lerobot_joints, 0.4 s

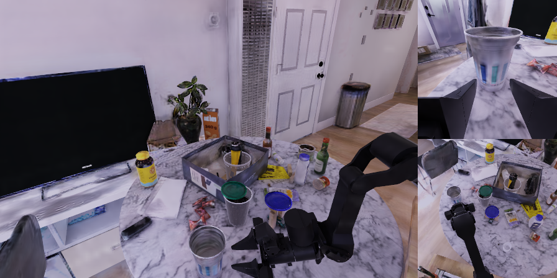R joints 41 139 49 73 1 0, 388 333 67, 73 62 -29, 64 -77 0, 49. Camera 171 609 582, 66 -62 -43, -70 -71 -5
{"j1.pos": 40.8, "j2.pos": 138.6, "j3.pos": 49.4, "j4.pos": 72.6, "j5.pos": 0.7, "j6.pos": 0.2, "grip.pos": 57}

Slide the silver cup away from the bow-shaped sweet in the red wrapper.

{"j1.pos": 40.9, "j2.pos": 141.3, "j3.pos": 52.4, "j4.pos": 74.0, "j5.pos": 0.8, "j6.pos": 0.0, "grip.pos": 100}
